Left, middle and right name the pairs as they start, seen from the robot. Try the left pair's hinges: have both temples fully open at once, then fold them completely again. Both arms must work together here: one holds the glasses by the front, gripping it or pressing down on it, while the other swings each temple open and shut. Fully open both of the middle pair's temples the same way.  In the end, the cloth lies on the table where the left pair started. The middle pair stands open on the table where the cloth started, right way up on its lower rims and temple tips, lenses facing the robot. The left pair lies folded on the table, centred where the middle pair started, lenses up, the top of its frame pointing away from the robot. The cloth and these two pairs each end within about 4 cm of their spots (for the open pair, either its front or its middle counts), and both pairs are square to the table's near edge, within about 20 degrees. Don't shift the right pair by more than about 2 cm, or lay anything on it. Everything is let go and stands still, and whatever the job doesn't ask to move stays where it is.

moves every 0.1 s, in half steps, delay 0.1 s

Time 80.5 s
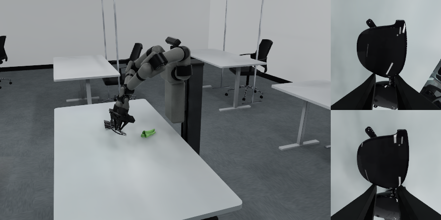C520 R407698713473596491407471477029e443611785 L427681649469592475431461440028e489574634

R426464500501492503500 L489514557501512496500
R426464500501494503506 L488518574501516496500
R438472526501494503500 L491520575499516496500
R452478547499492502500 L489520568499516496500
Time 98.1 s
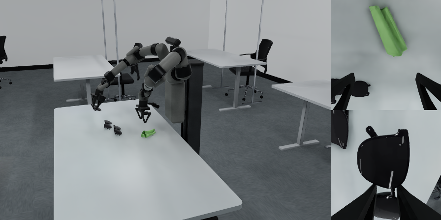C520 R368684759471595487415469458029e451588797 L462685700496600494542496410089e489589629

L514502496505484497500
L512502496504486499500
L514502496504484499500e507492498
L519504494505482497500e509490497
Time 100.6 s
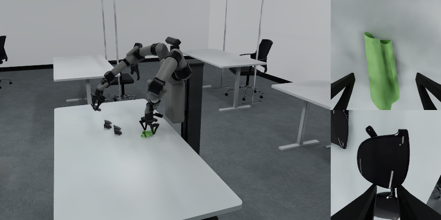C520 R368684759471595487415469458029e451588797 L472707700500600501569500427089e488607629

L496512501
L496514501
L498512499
L497506501500500500495
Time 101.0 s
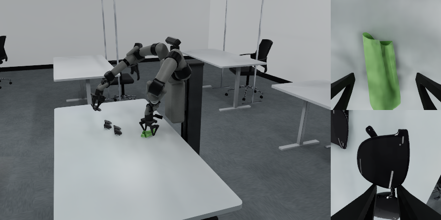C520 R368684759471595487415469458029e451588797 L471709700500600501569500428089e488608629

L497504501500500500495
L496502501499502502492
L497502501499502502492
L496502501499502502492
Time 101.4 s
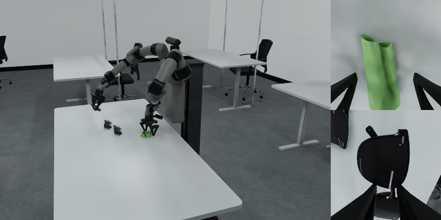C520 R368684759471595487415469458029e451588797 L472709700500600501569500428080e488609630

L496502501499500502492
L498500499500500500492
L500500500500500500492
L498500499500500500492
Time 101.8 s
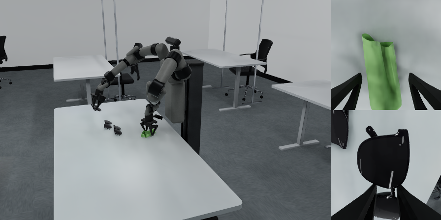C520 R368684759471595487415469458029e451588797 L471710700500600500569500427067e487609630

L498498499500500500492
L500498500500500500492
L500498500500500500492
L499498502500500500492
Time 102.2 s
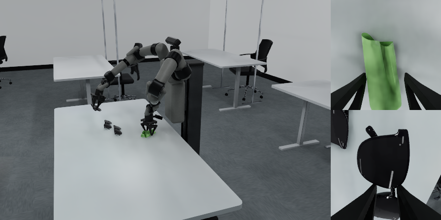C520 R368684759471595487415469458029e451588797 L471710700500600500569500427054e487609630

L499498502500500500492
L502498501500500500492
L502498501500500500492
L500498500500500500492
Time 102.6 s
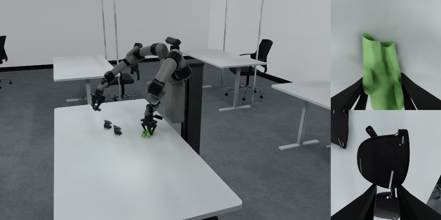C520 R368684759471595487415469458029e451588797 L471710700500600500569500427044e487609630

L500498500500500500495
L500498500500500500495
L500500500500500500506
hold
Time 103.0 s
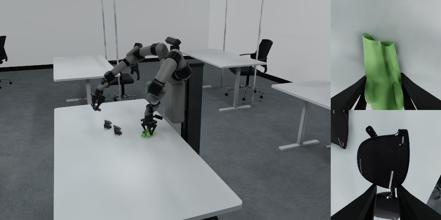C520 R368684759471595487415469458029e451588797 L471710700500600500569500427044e487609630

hold
hold
L498452499
L496406499
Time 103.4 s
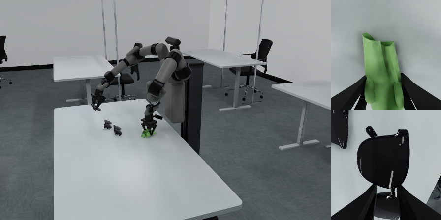C520 R368684759471595487415469458029e451588797 L471709701500600501569501427044e488607629

L483384488
L467390472497496501500
L458428456
L454464449498496499500
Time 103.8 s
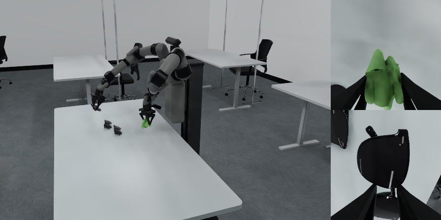C520 R368684759471595487415469458029e451588797 L468689700499600502569502427044e492594626

L447486438496494499500
L450494437496496499500
L445496439e514474496
L447500438498496499500e509480497
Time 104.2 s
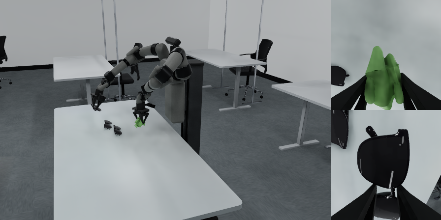C520 R368684759471595487415469458029e451588797 L458686690500600501570501428044e498588623

L463496460
L462496462
L458500456501498498500
L439500442
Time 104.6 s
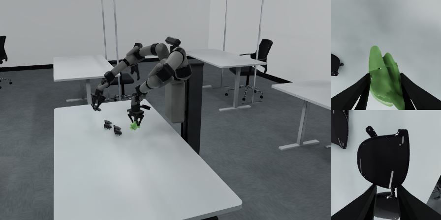C520 R368684759471595487415469458029e451588797 L450686682500600500570500429043e499586623

L465498461
L474502466
L463502458501498498500
L444502441500494500500
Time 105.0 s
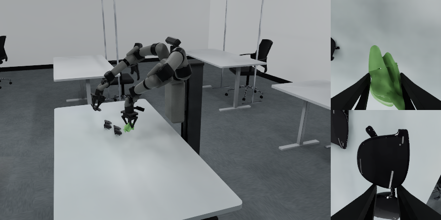C520 R368684759471595487415469458029e451588797 L441686673499600500571500430043e499586623

L467500466
L472500471
L461500466
L443500449500496500500
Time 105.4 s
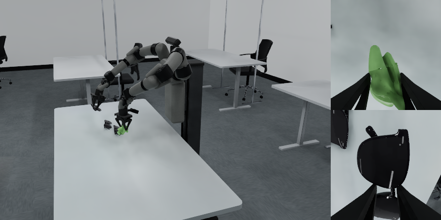C520 R368684759471595487415469458029e451588797 L433686664499600500572501431043e497587623

L467500468
L475508475
L463512466
L448512447501496498500
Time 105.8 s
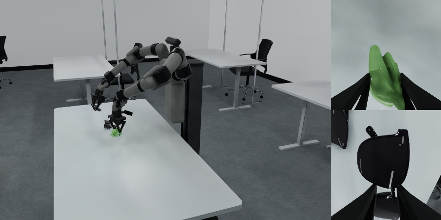C520 R368684759471595487415469458029e451588797 L424687657499600500573501432043e495590623

L470506469
L485530482
L485552482
L480566472
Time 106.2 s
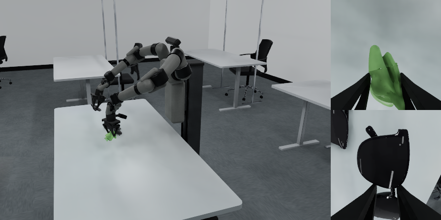C520 R368684759471595487415469458029e451588797 L417691649499600500575500433043e491594625

L483558475
L480550485
L480542489
L482538490
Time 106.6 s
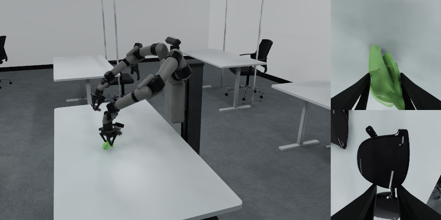C520 R368684759471595487415469458029e451588797 L413702643500600499575500434043e486603627

L486532491
L490532492e488532511
L500524500503500499530
L514520509502500494530
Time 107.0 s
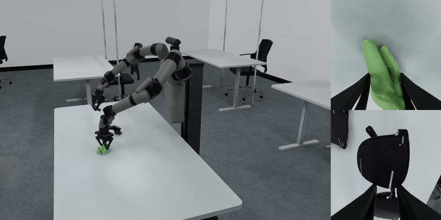C520 R368684759471595487415469458029e451588797 L409706640497600500575502434047e483608630

L509506505501500498520
hold
hold
hold
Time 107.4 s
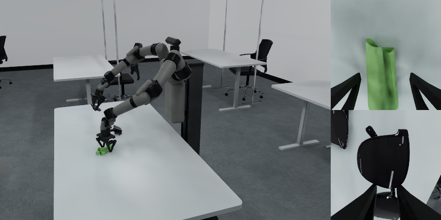C520 R368684759471595487415469458029e451588797 L411709641500600501575501434072e483610630

hold
L498466499
L498436499
L495402490
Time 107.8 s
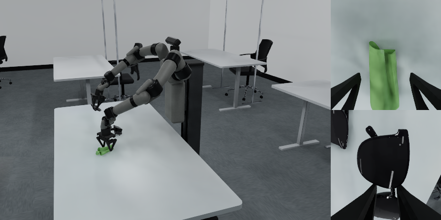C520 R368684759471595487415469458029e451588797 L411706643500600502575501433072e484608629

L497388484
L501430485
L500474487
L506504494
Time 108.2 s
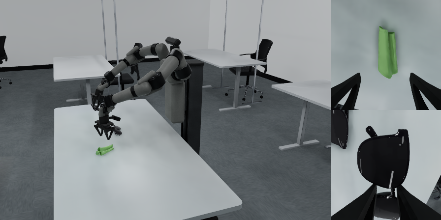C520 R368684759471595487415469458029e451588797 L409689641497600501574502433072e487597626

L508506496
L506504496
L506504496
L505502497
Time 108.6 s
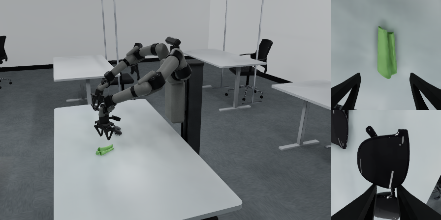C520 R368684759471595487415469458029e451588797 L409689641498600500575502433072e487598626

L503500497
hold
hold
hold
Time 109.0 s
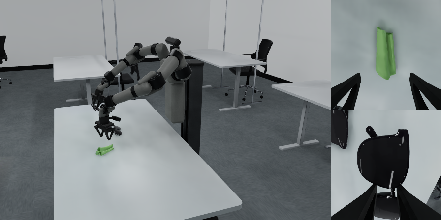C520 R368684759471595487415469458029e451588797 L410689641498600500575501434072e488597626

R505496479497494509500 L499470502
R510490459495490520500 L499440502503498499500
R517488451496486524500 L496420501502496501500
R514482452497486528500 L490422505508484503495
R509470448497484535500 L489434513514474503495
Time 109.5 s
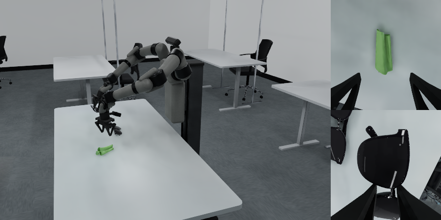C520 R371684749462590481423458452029e451588797 L411681642501600503577501437071e489593625

R506478462496488524500 L491462508510482501492
R510480459497488522500 L492470506510480501492
R510478453495486532500 L490468516515472501492
R515486456495488521500 L490472509510480501492
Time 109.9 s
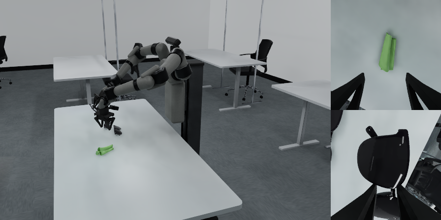C520 R372680740447581475438443447029e452587797 L411674644500599513587506451059e492590624

R512486458495488521500 L489468509510482501492
R512480445496486530500 L489466513515474501492
R519490449495488520500 L490470509509480503492
R523492444495486520500 L489468509509480503492
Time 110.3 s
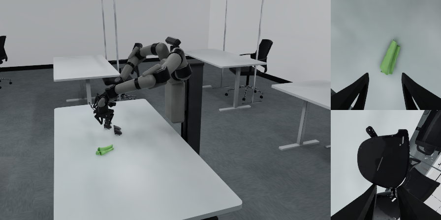C520 R375677731436570468453432444029e452589797 L410670646499598521594508466046e494589623

R517482443494484530500 L489466515514474503492
R518490453495486520500 L488472511511482504500
R523494444495486520500 L486468510511480504500
R518482441494484530500 L487464514516472503500
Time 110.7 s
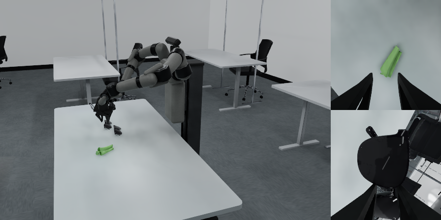C520 R377674722429558461470424442029e450592795 L410666648496596529598510481036e496587622

R521490450495486520500 L488470511509480503500
R525492445495484520500e492532493 L487468508509480503500
R518482441494484530500e491540490 L487464514514472503500
R519492458494488519500 L488470511509480503500
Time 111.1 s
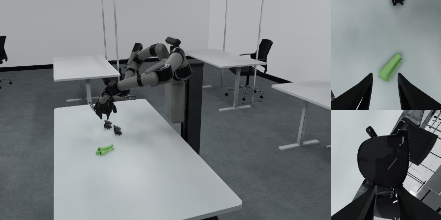C520 R380672712424545452490420441029e447596792 L409662651492593536600509499036e498586621

R521492450494486519500 L487468508509480503500
R518480441494484530500 L487464514516472503500
R515490455497488522500 L488470511509482505500e513498492
R523494451496486520500e494540487 L489468507509482503500
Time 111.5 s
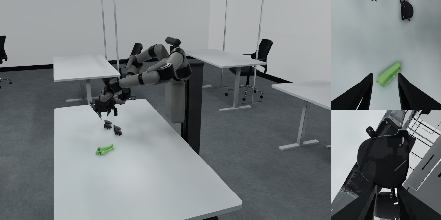C520 R383668701423530443509417445029e445603789 L408657653485589543598509515036e500584621

R517484444496484530500e495548484 L488466511514472503500
R512494464497492520500 L496482507510478501500
R517496457496490518500 L494478511510480501500
R517484444495486528500 L491470514515472501500
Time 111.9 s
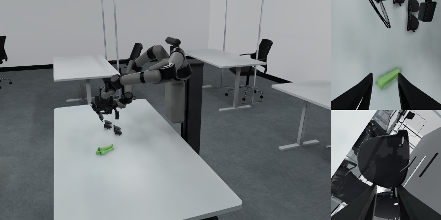C520 R386667692425517436526419448029e444610785 L407653655478586547595507531036e503583620

R515488455495488521500 L490474509510482501500
R521490450495486520500e499540483 L489472507509482503500
R521486444496482530500e501548477 L488468511514472503500
R512498464498490518500 L491474508509480503500
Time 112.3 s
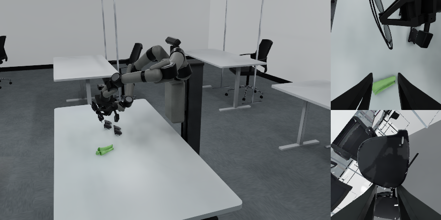C520 R389663682430501429546424454029e442616780 L406648658471581551589503546036e504583619

R510502482499496504500 L492476510510480501500
L489470513515470501500
L478484526515470501500
Re507514511 L468504533513474500500
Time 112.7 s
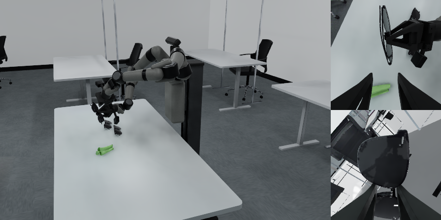C520 R391664679432498427550426456029e443619778 L404644660462576552579497562036e505583619

Re508516513 L469526536508486501500
R501504504 L474528533
R500508506 L476520515
L477514511
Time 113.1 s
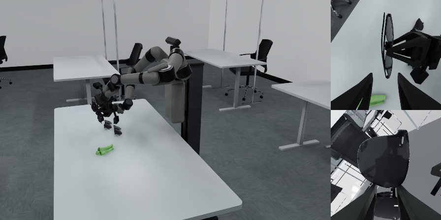C520 R391662678433496426552426457029e443621779 L400649666458574553573493568036e501587619

L481510513
Re509514511 L484508511
Re509516511 L485508508
L484508505
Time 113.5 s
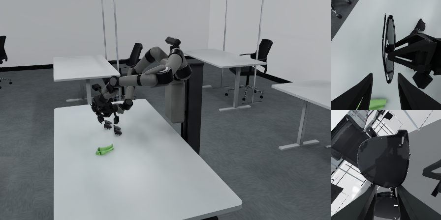C520 R391663678433497426551426456029e444622780 L398652668458574553573493568036e498589620

L485508508
L485506508
R498496499 L487502506
L489498501e496512501
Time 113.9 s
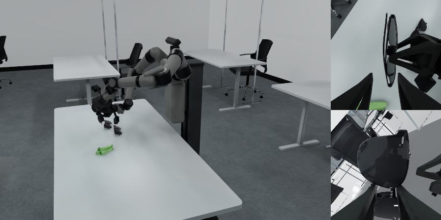C520 R391663678432497426551426456029e444623781 L397654669458574553573493568036e496591620

L492496499
L494496500
L498496506
L497496503
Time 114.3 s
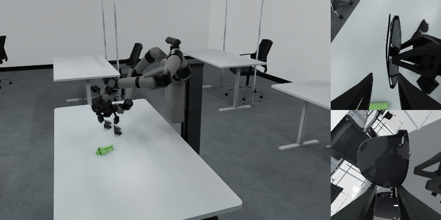C520 R391663678433497426551426456029e444623781 L396654669457573553573494568036e496592620

L497494503
L497496503
L497496503
L497496501
hold
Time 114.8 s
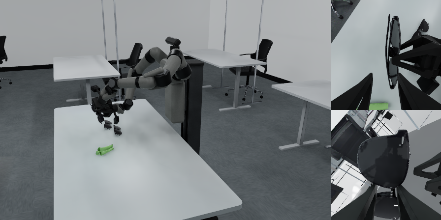C520 R391663678433497426551426456029e444623781 L395654669457574552573494568036e496593620

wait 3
L503516497
L506530494
L509538492501502498500
L504524493
L506522496
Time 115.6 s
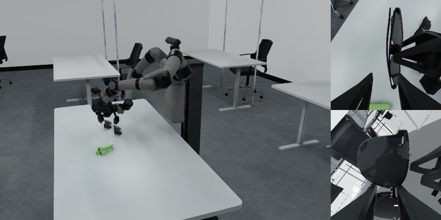C520 R391663678433497426551426456029e444623781 L396657668457574552573495568036e496594620

L504522495
L506524494
L506524494
L504520495
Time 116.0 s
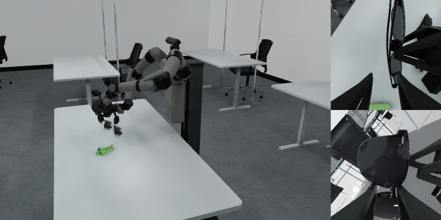C520 R391663678433497426551426456029e444623781 L396660668457574552574495567036e496596620

L505522491500500500500
L505520491
L506514496
L504510495
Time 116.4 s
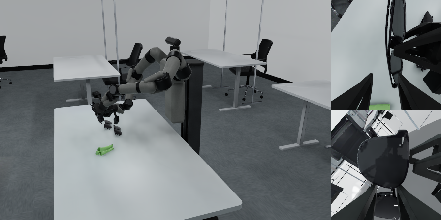C520 R391663678433497426551426456029e444623781 L397663668457574552574495567036e496597620

L502506494
L502506494
L502506494
L502506494
L501504496
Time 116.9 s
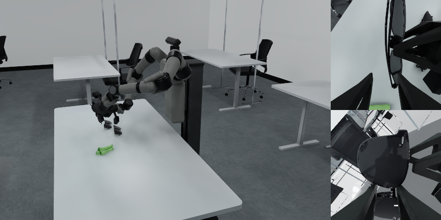C520 R391663678433497426551426456029e444623781 L397663668457574552574495567036e496597620

hold
hold
hold
L499506497
L498512499499500497500
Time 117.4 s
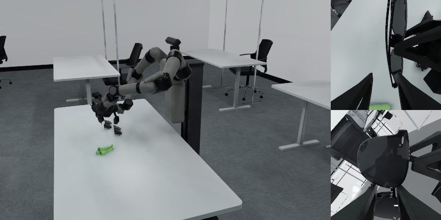C520 R391663678433497426551426456029e444623781 L397664667457574552574495567036e496597620

L497512501
L497510509
L496510513
L494510511
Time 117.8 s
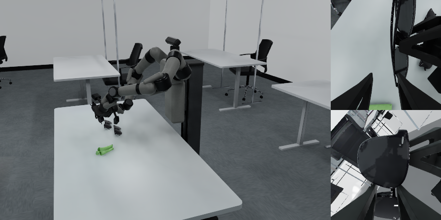C520 R391663678433497426551426456029e444623781 L396666667457574552573495568036e495598620

L492510510
L492508512
L494506511
L494504506
